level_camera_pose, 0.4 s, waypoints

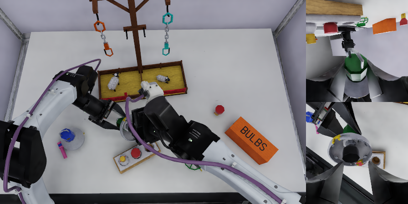R -49 703 192, -56 70 44, 82 39 42, 49. L -113 770 228, 68 67 -29, 48 -11 87, 36. Camera 899, -2 93 37, 100 2 0
R488676298444570544582539542049 L472692307568567471548489587036

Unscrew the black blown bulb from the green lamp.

R486675298442569542580558515049 L472692307568567471548489587000
